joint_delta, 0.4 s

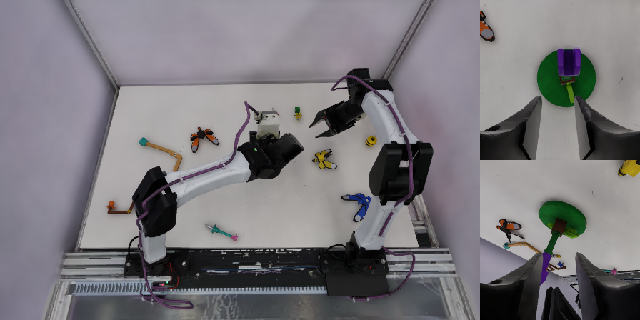R joints 0 110 99 -67 -20 63, 395 -217 163, 19 35 -92, -84 -42 -34, 36. L joints -61 108 92 -41 -49 -47, 315 -31 180, 83 5 -56, 4 -100 -2, 34. Camera -150 17 968, 48 2 -88, -1 -100 -3

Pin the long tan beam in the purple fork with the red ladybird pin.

R548524507582565410501 L562448558281539368499
